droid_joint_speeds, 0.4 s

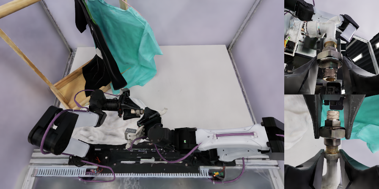R joints 85 73 44 1 42 -55, 162 20 209, 72 60 -36, 44 1 90, 27. L joints -20 86 19 67 73 -117, 170 57 206, -6 -100 0, 45 -3 89, 40. Camera -110 13 856, 49 3 -87, 1 -100 -3

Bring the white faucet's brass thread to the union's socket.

[-0.01, 0.01, 0.00, 0.01, -0.01, -0.01, 1.00, 0.01, -0.11, 0.08, -0.26, 0.01, 0.66, 1.00]
